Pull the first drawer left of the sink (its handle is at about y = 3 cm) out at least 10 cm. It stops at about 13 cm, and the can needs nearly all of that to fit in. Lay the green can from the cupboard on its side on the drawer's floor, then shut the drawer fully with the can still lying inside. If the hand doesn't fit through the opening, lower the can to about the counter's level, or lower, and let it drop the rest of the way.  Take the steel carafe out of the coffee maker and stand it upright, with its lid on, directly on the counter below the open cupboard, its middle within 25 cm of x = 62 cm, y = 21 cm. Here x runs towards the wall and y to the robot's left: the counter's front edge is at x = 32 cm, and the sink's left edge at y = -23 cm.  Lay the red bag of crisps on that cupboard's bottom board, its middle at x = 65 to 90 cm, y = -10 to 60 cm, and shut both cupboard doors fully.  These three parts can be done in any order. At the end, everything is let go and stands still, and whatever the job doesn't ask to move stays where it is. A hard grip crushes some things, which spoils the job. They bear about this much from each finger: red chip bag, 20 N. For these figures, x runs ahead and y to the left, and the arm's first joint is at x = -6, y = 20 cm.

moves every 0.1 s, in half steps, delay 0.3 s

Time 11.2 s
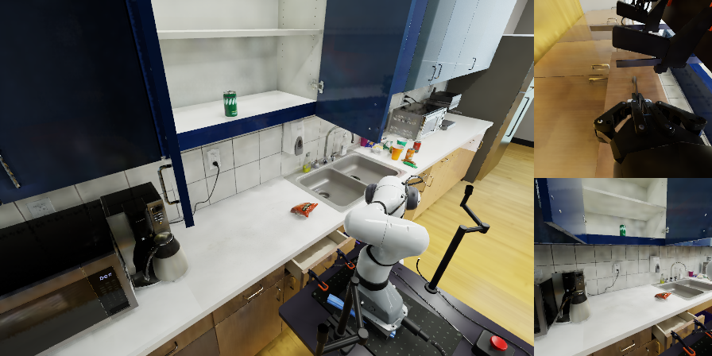C531 R594779485400503498497400502010e637660477

R518498472497494503490
R518498472497494503490
R518498472497494503490
R518498472497494503490
R518498472497494503490
R544500485496492499525
R570502501495492496525
R595504516494490492525
R585502522495494495515
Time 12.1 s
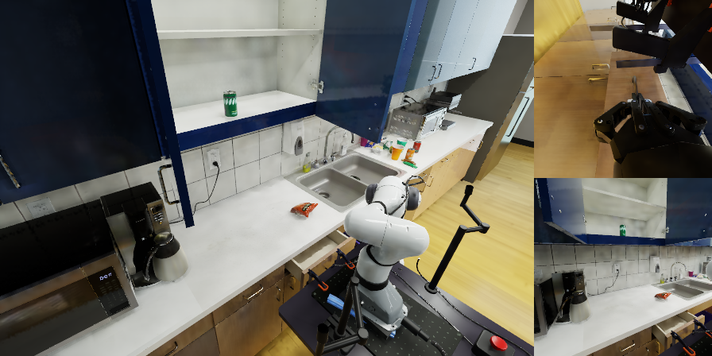C531 R594779484400503499497400502010e638660476

R585506522490490485506
R583510517485484473500
R587516514479480463500e495464509
R589516516479476455500e483454516
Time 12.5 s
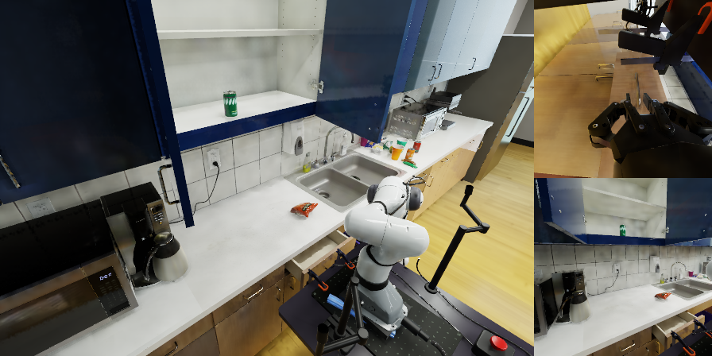C531 R603780487400509496491400502035e639659476

R590514519478476452500
R591514517476476452500
R590516513477478450500
R589518510477478450500
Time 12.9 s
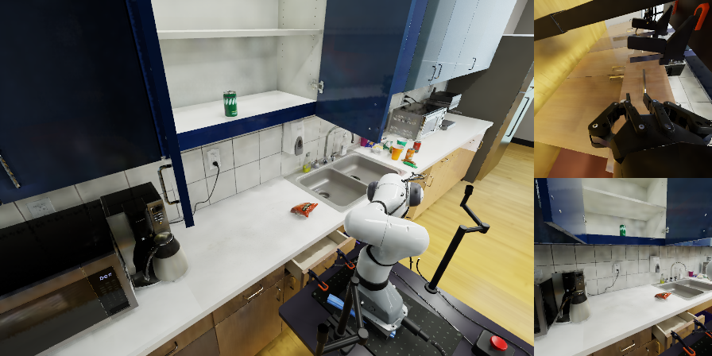C531 R612784489403524490475403506035e639656477

R589520508477480450500
R589520508477480450500
R591520509477480450500
R590518511475480449500
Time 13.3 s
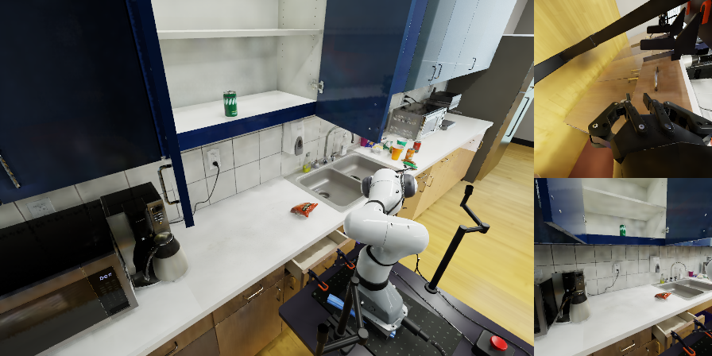C531 R626787494416549476448415509035e632649481

R587514514475482449500
R584508517475482449500
R580500520475482447494
R575494521475484447494
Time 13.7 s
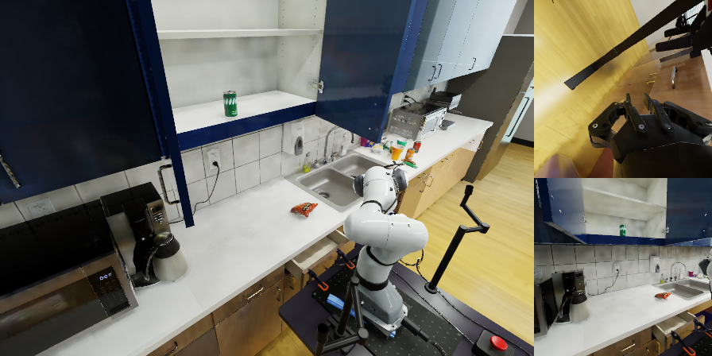C531 R638790496434566464427432509035e623647484

R567484521473484447490e443504511
R561476521473484447495e442504509
R556468522473486447489
R555460526476488445494
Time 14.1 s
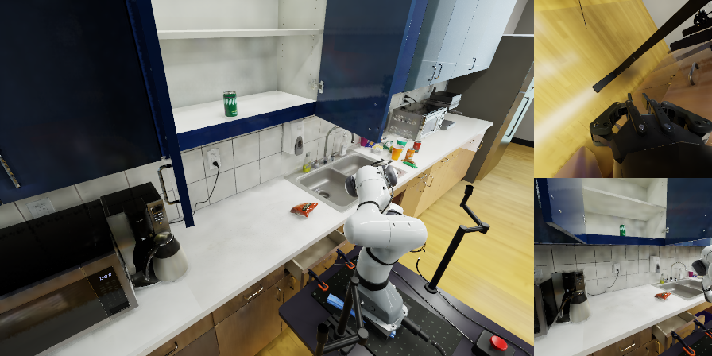C531 R648790500456577453412454507028e614646487

R555456528476488445489
R555454528476486445495
R550454529476486444488
R548454528477486442493
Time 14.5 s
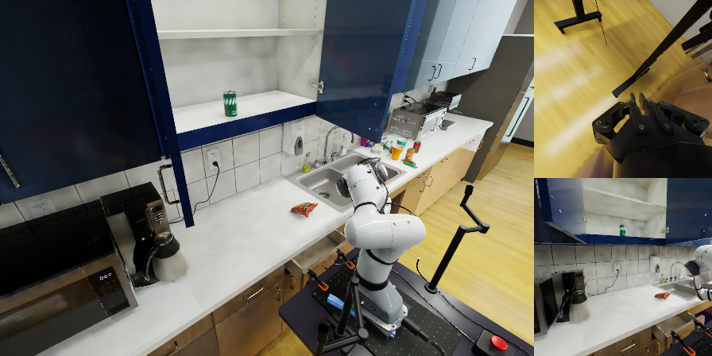C531 R654785504480580443402478503017e604646488

R523440537487484442489
R495428546497480445495e398478486
R456416552514478456500e380432475
R425406552526478468500
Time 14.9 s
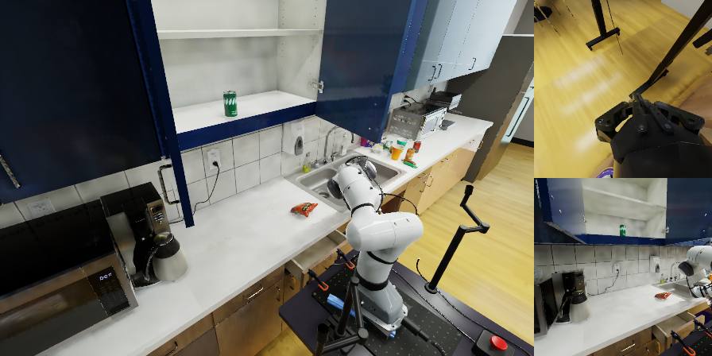C531 R659777509505577436400503497005e592645488

R401396543534480481500
R390388538538482490500
R383390534543484495500
R381394533544486500500
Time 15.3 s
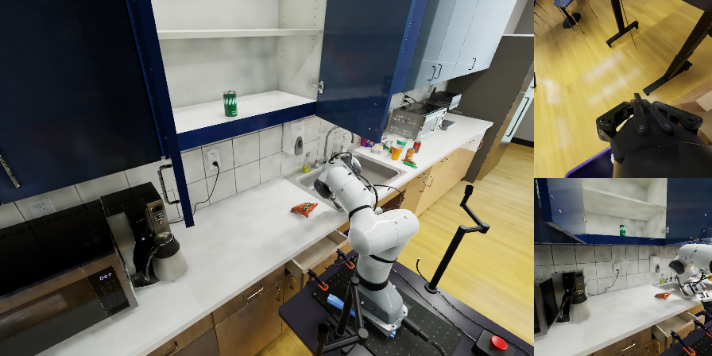C531 R653767520529579446404524485000e575639484

R380398535546486500500
R381400540545486502500
R380400543547486503500e463384402
R379400547547486503500e471394403
